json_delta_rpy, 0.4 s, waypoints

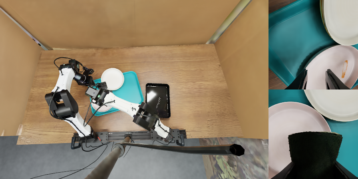R 268 147 119, 35 10 -93, 27 -96 0, 40. L 369 261 96, -2 -37 -93, -17 -91 37, 20. Camera 23 -49 940, 33 0 -94, -3 -100 -2

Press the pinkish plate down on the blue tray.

{"right": {"position": {"x": 6.1, "y": 12.9, "z": -27.6}, "rotation": {"roll": -1.6, "pitch": 0.4, "yaw": -0.8}, "grip": 0.30}, "left": {"position": {"x": -17.8, "y": 21.8, "z": -2.7}, "rotation": {"roll": 2.9, "pitch": 0.8, "yaw": -15.8}, "grip": 0.22}}
